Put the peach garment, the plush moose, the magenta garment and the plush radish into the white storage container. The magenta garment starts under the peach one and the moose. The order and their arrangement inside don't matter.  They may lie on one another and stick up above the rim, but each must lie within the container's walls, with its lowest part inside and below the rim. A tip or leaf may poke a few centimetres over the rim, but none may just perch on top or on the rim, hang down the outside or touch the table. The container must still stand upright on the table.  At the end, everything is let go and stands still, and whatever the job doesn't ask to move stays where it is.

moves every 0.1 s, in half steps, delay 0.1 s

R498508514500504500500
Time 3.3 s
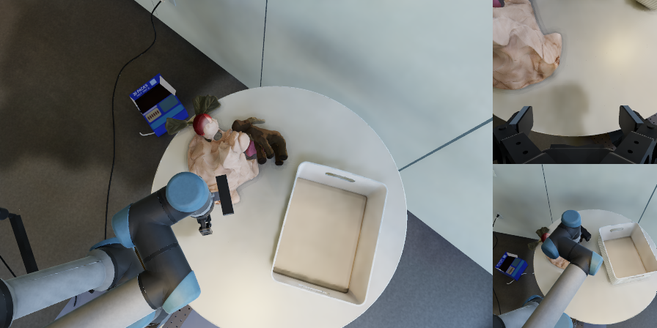C576 R474741281500600501521501402085

R496516531500508500500
R492532563500516500500
R490546582498520501500
R487560606498526501500
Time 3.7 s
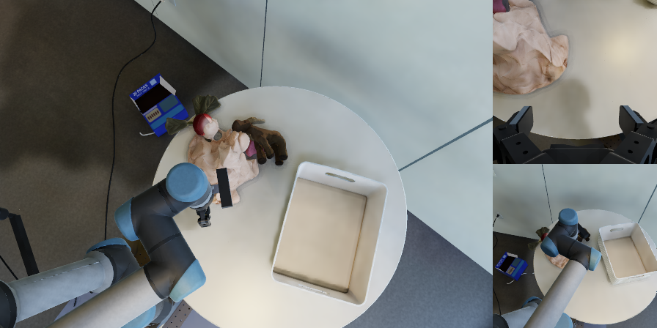C576 R474746291501600501513501401085

R486566616498530501500
R484568625499532503500
R484568625499532503500
R484568625498532501500
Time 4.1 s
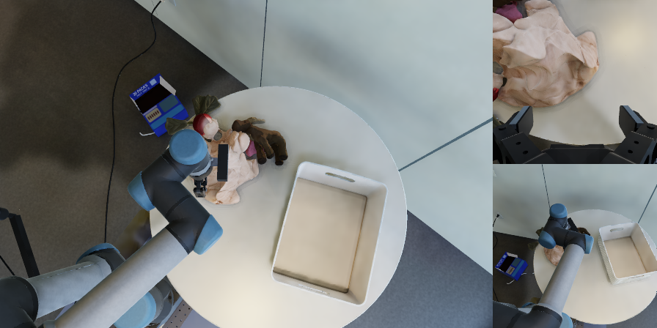C576 R471756310500600501496501400085

R484568625500532500500
R486568625500532500500
R486568625498532501500
R484568625498532501500
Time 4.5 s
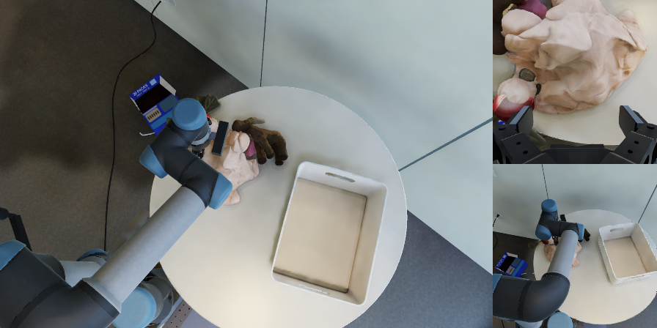C576 R469768333500600501476501403085

R484568625498530501500
R486562611500528500500
R487554597498524501500
R491540565498518501500
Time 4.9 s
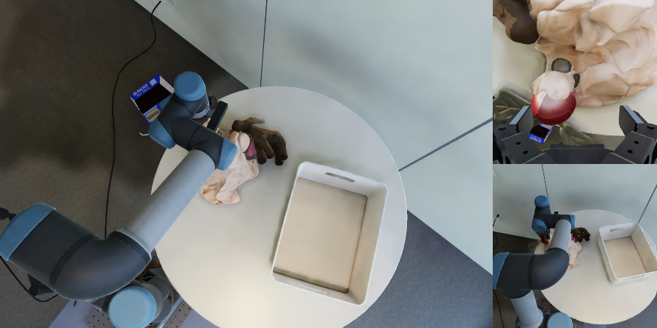C576 R466779356500600500458501409085

R493528547498512501500
R497516520
R497508508
R499504498
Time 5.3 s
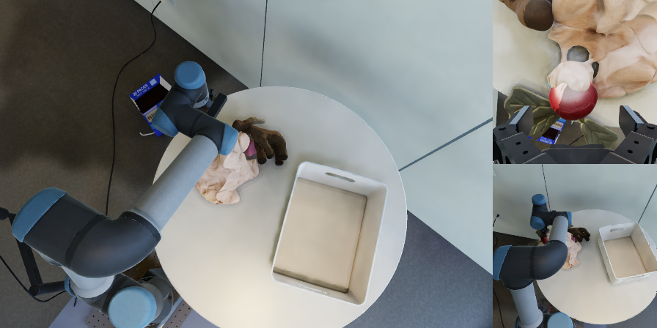C576 R466783364500600500451500413085

R499504498
R499504498
R499504498
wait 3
R495516503
R490530507
R485556515
R481572516
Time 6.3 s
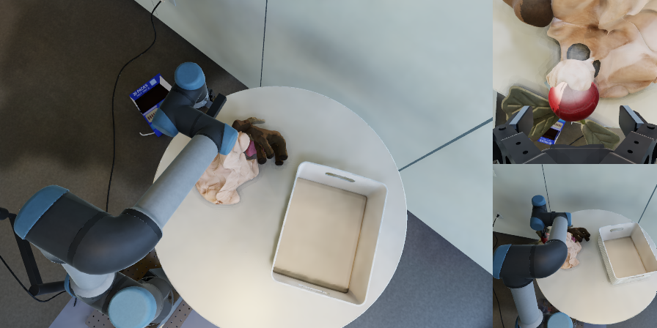C576 R465787365500600500451500413085

R484580513
R490576507
R496562502
R498552501
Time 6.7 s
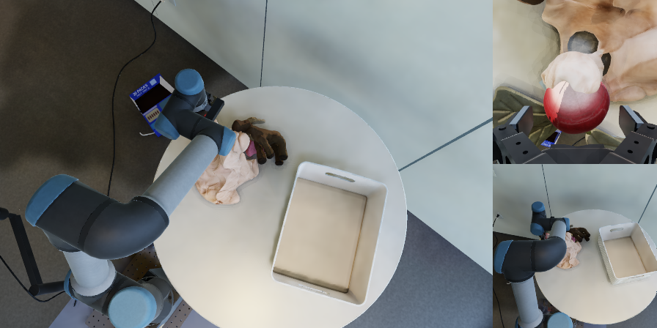C576 R462801367500600500451500413085

R499538498
R499532498
R499516498500500500460
R500508500500500500460
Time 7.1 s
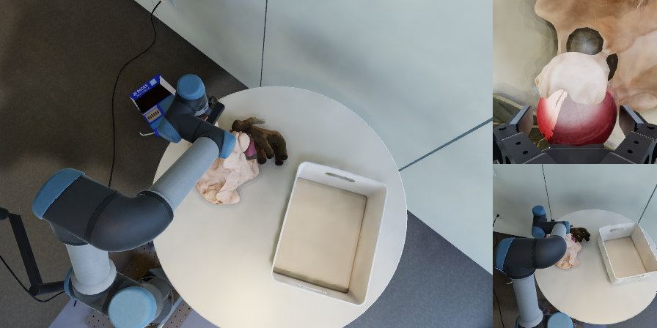C576 R462807367500600500451500413084

R500502500500500500460
R500502500500500500460
R499502498500500500460
R499502498500500500460
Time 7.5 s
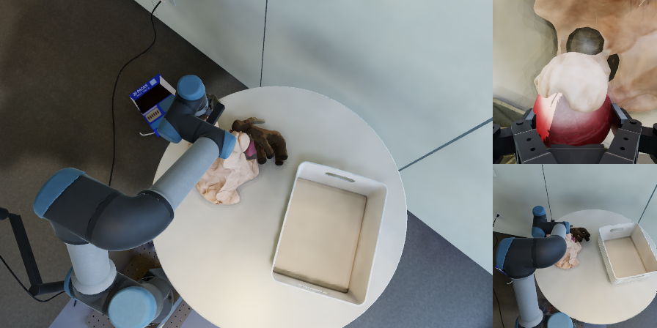C576 R462808367500600500451500413063

R500500500500500500460
hold
R499502498
R499502498
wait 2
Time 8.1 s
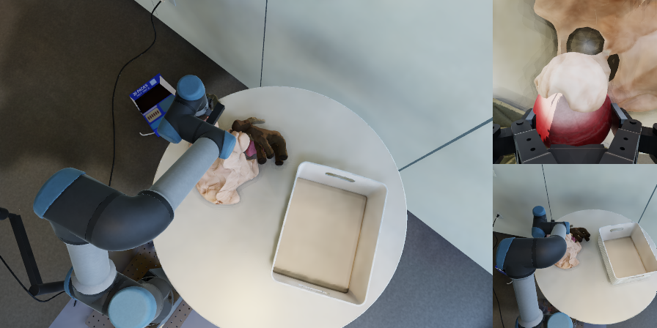C576 R462808367500600500451500413063

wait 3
R491486505
R482470509
R473446514
R473430517
R480410513
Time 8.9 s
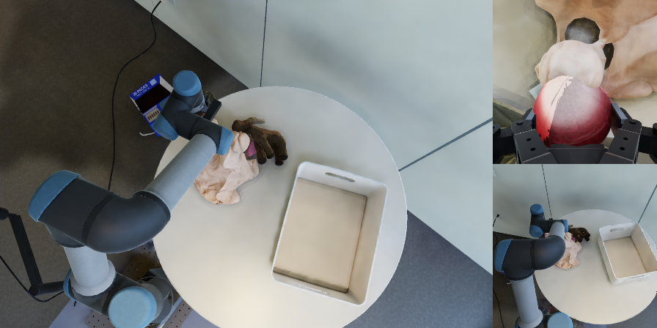C576 R459802368500600499451499413063

R488400506
R505378493
R516362483
R532354470
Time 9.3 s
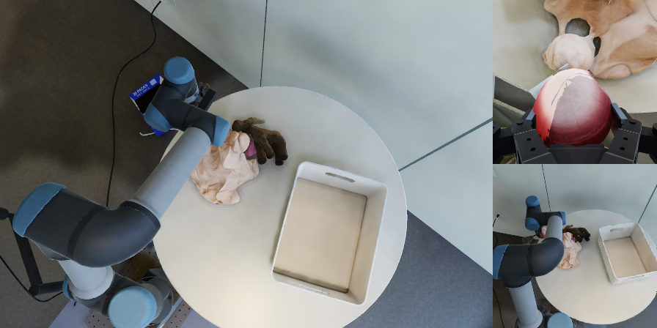C576 R458785368500600499451499413063

R540358459
R560382437
R574400421
R591432406
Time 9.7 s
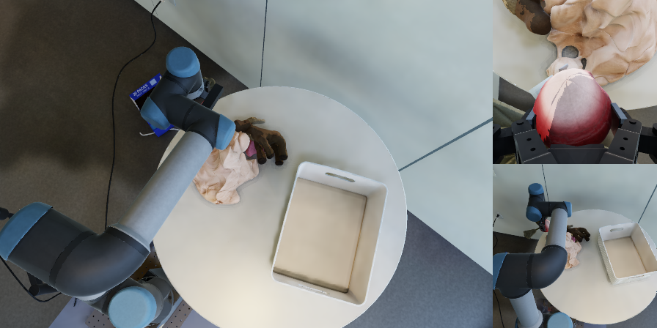C576 R466762359500600499451499413063

R594452399
R598476393502502499490
R597484391
R597492391
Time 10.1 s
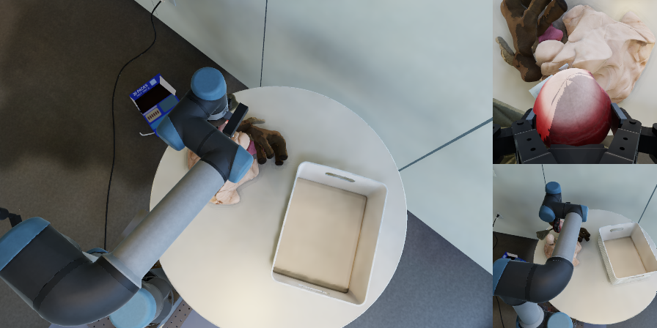C576 R483755340500600500451500413063

R597492391
R597494391
R599494390500502500490
R598496393
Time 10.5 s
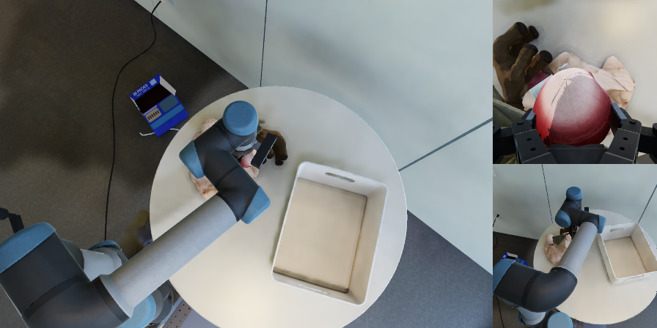C576 R501754320500600500450500413063

R598496393
R597496391
R597494391502502499490
R599494390
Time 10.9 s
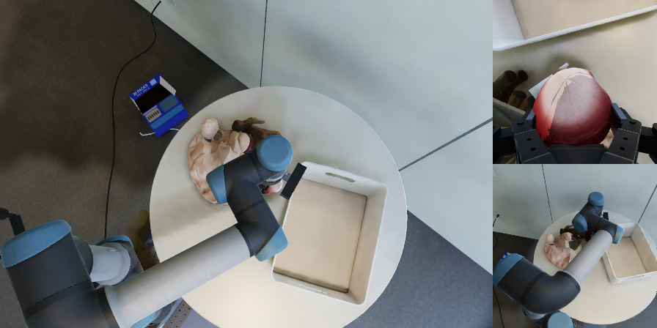C576 R519755300499600499450499414063

R599494390
R599496392
R599496392
R599496392
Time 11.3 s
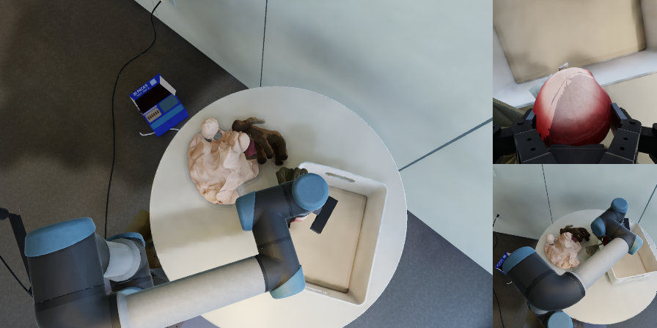C576 R537754280499600500449500414063

R599494392500502500490
R599496392
R601496391
R592522400
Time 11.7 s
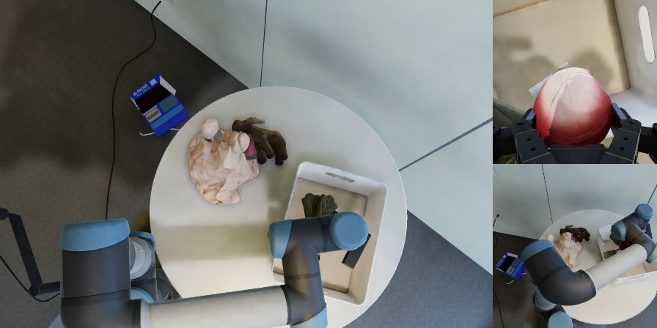C576 R556754260499600500448499415063

R585548408501502497490
R552594444
R526622473
R503644496
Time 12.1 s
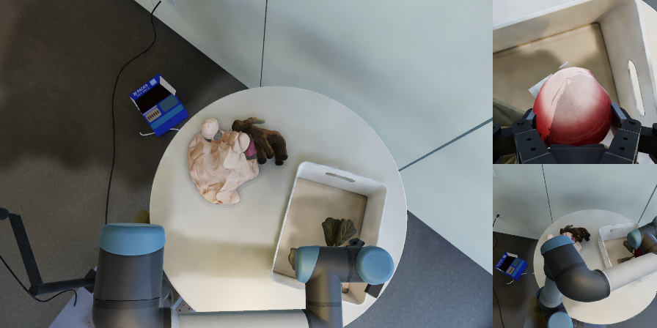C576 R569766246500600500447500415063

R502644499
R500626500
R500608500
R500584500
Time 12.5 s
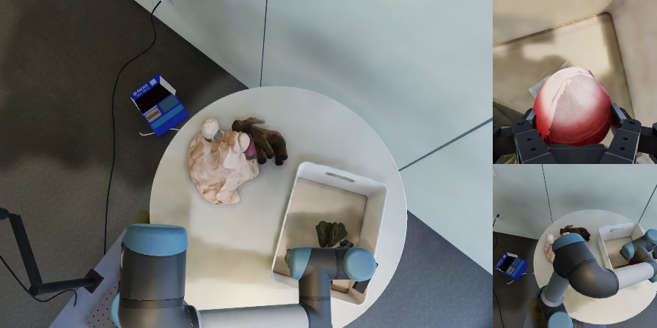C576 R569791246500600500447500415063

R500570500
R500552500
R500544500
R500524500500500500522
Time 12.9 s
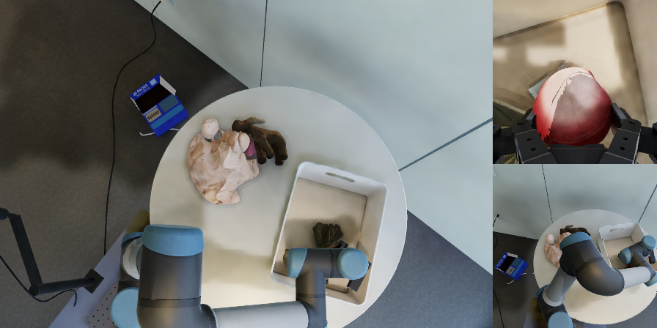C576 R569803246500600500447500415063

R500510500500500500522
R500500500500500500522
R500500500500500500515
hold
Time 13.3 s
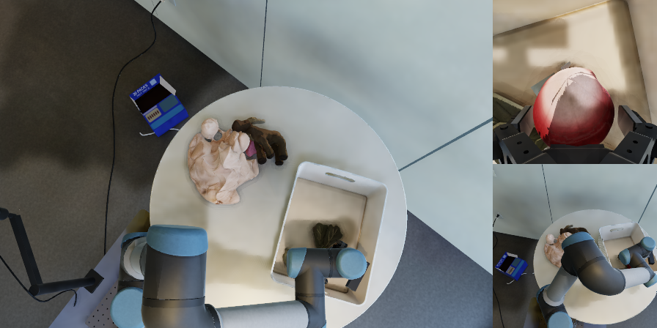C576 R569805246500600500447500415084

hold
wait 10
R500482500
R500466500
R502428499
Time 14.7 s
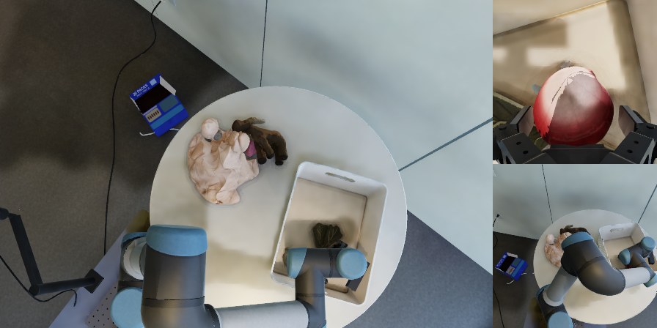C576 R569803246500600500447500415085

R502402499
R502372499
R502360499
R501350506
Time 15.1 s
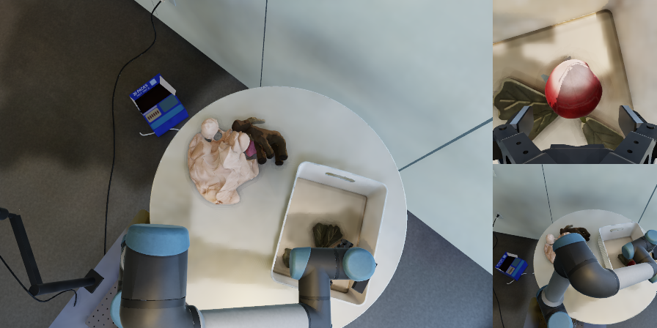C576 R568787246500600500447500415085

R498352513
R474390554
R455428591500502500500
R439472622
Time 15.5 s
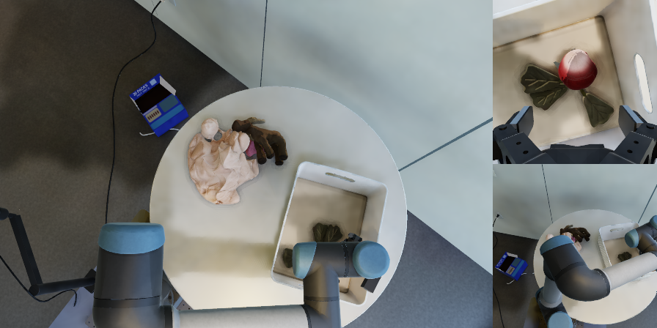C576 R564763254500600500447500415085

R437488625500504500500
R433500627
R433498627499504498500
R433500627499504498500
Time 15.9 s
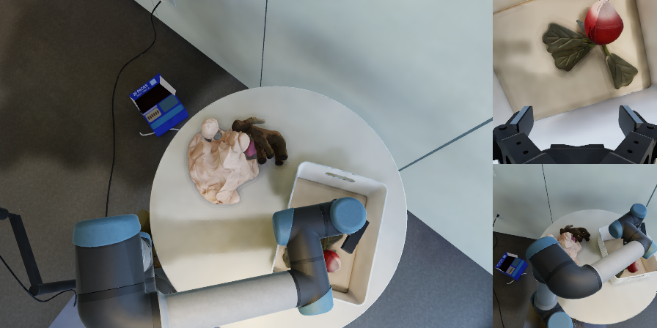C576 R554763275499600500446500416085

R433500627
R433502627502504499500
R435504626
R437510627500504500500
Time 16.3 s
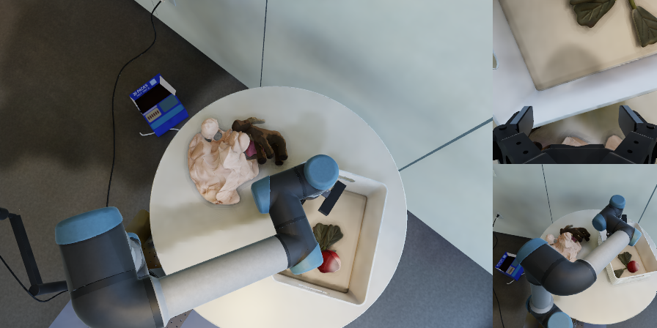C576 R542763298500600500444500417085

R437514627500504500500
R437522627
R437526625500504500500
R438534624
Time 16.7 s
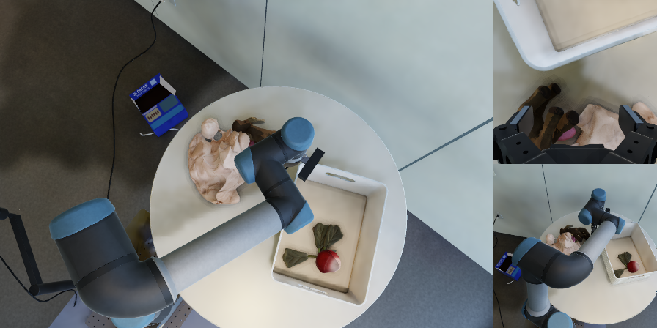C576 R530767321499600500442500419085

R440538623500504500500
R446538609
R453534596502504499500
R467524567
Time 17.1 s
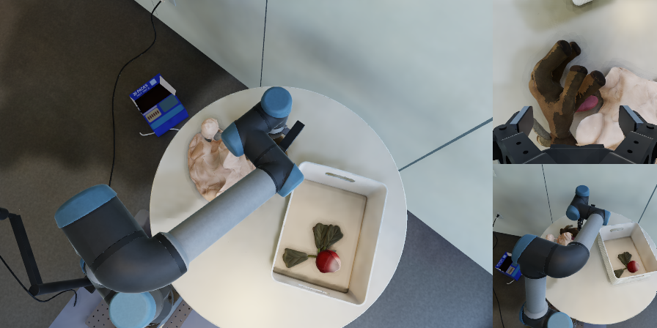C576 R519774342499600500440499420085

R478516550
R490506523
R498502513
hold
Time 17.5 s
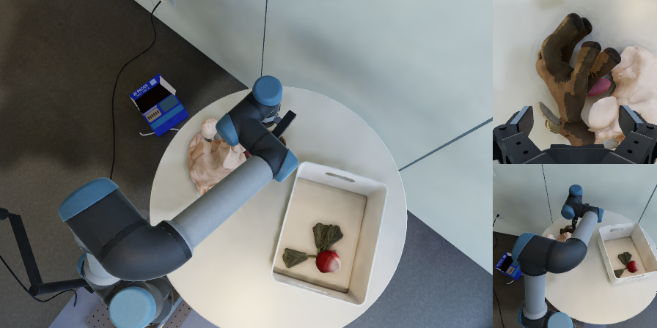C576 R515777350500600500439500421085

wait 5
R501516506491500505500
R505532513485498510500
R509562522473496521500
R512580528466494526500
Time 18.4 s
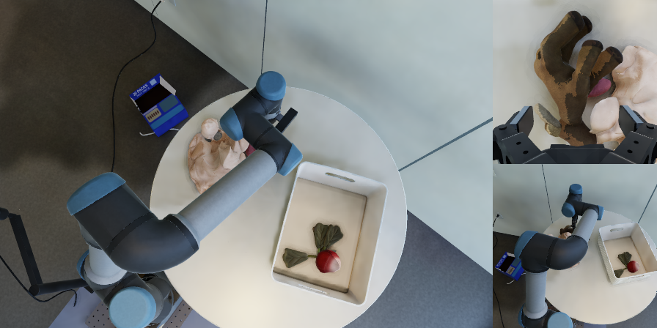C576 R516780352495600494440492420085

R507590517473494521500
R497584504485496510500
R493568490
R492558488
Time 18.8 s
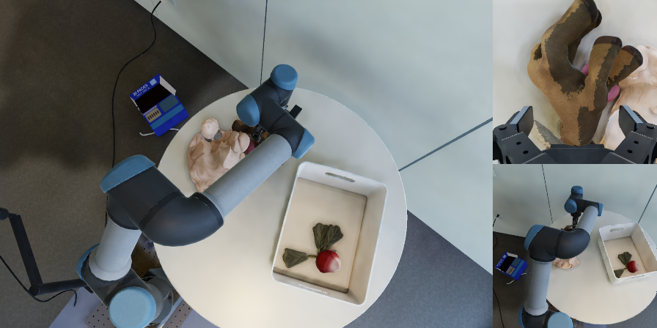C576 R517795354485597480444475421085

R492544488
R493536490
R496520493500500500460
R496512493498500501460
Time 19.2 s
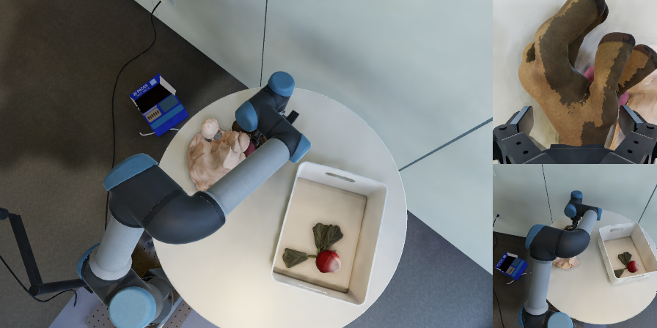C576 R516802353485597480444475421083

R497504495498500501460
R498502496498500501460
R498504496500500500460
R498504496500500500460
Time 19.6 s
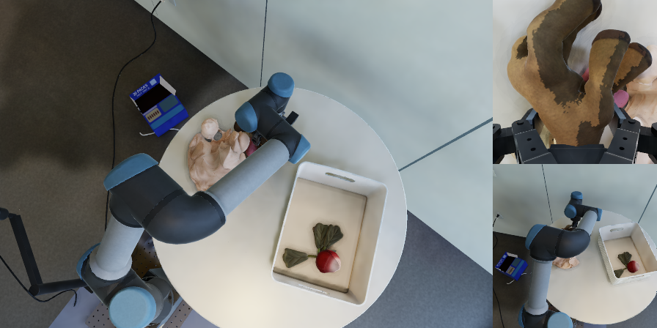C576 R516803353485597479444474421062

R499502498500500500460
hold
hold
R498502496
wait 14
R503486501
R505468504
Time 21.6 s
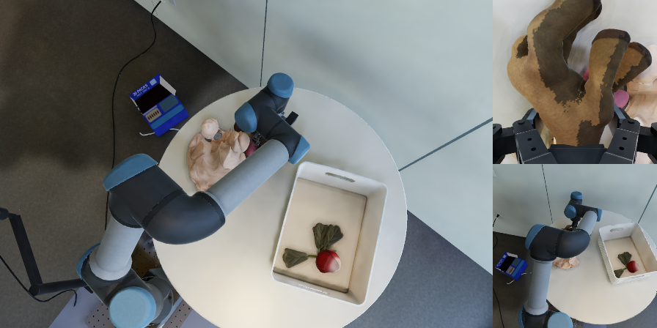C576 R516803353485597480444475421060

R507438510
R508418512500500500460
R507394510501500497460
R505382506504500495460
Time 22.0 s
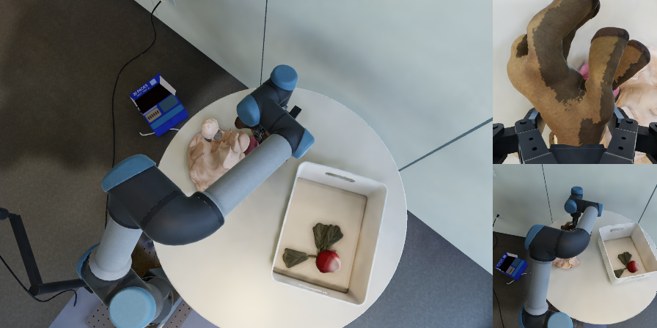C576 R517793354484597479444474421059

R501362502506500495490
R499352498508500494490
R502346490508500494490
R507346483508500494490
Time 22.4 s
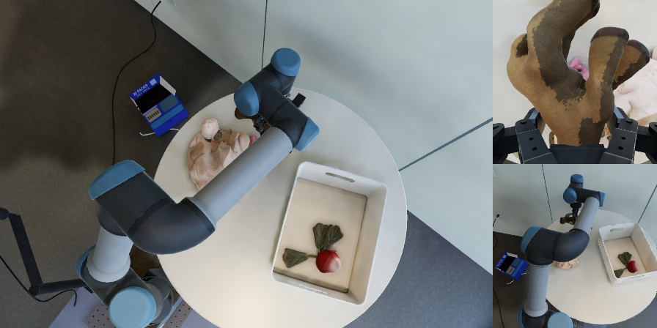C576 R517769354487598482443478421058

R535376450510500493490
R561404421510500493490
R583450396510500493490
R591472392508500494490
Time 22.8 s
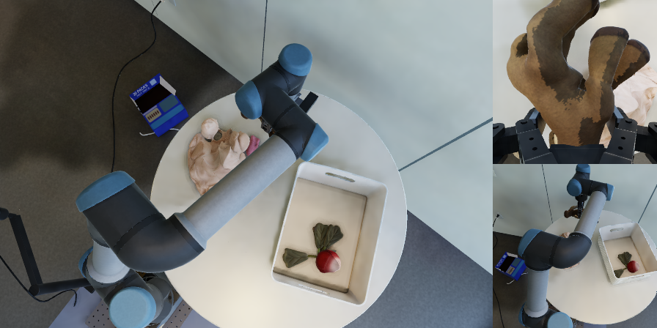C576 R524750345491599487443484420058

R592492387508500494490
R592490387508500494490
R592492387506500495490
R592492387506500495490
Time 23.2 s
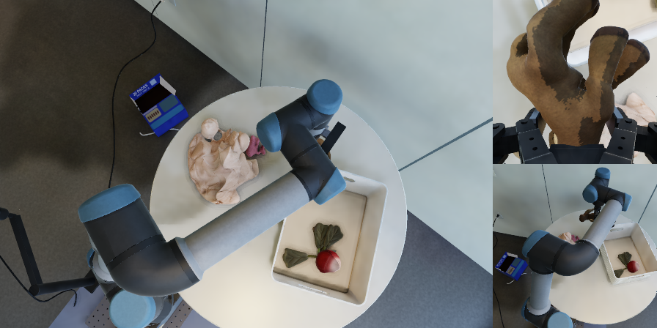C576 R542748324494600492442490419058

R592494387506500495490
R592494387508500494490
R591496390508500494490
R591500390508500494490
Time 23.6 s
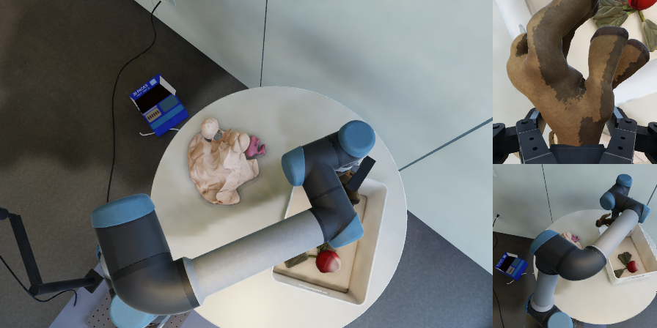C576 R561749301498600497442496419057

R571542411506500495490
R554584434
R524624467
R511636486
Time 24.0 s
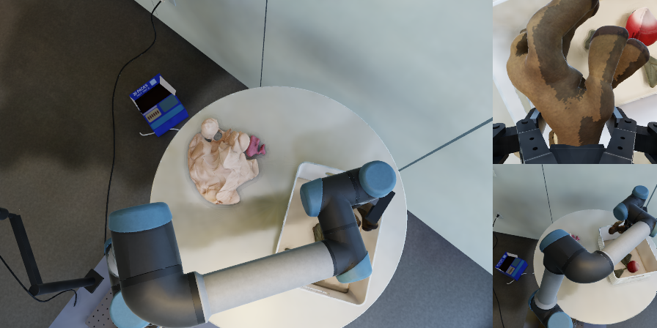C576 R573761288500600500442500419057

R497640499
R500634500
R500608500
R500586500
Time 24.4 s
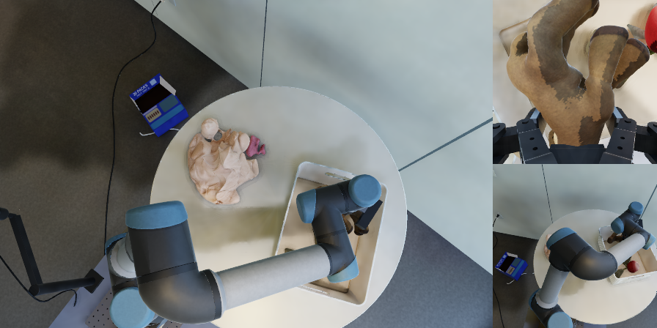C576 R573786288500600500442500419057

R497566499
R497560499
R497548499
R498542501
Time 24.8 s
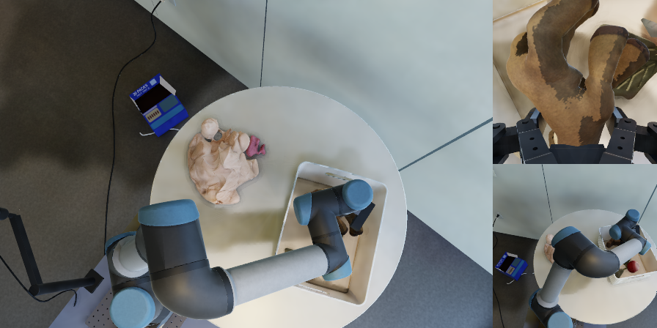C576 R572796288500600500442500419057

R498524501500498500528
R500512500500498500528
R499502498500500500528
R497500499501500502520
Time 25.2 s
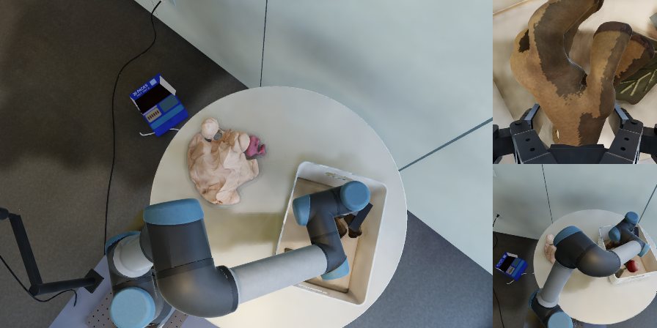C576 R572800288500600500442500418078

R497500499500500500507
hold
hold
hold
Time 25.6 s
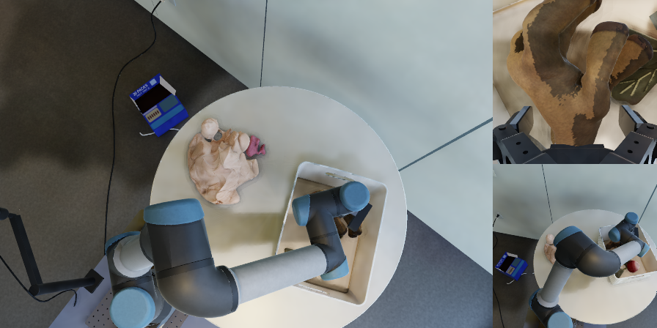C576 R572800288500600500442500418085

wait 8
R500482500
R500464500
R501426502
R503404501
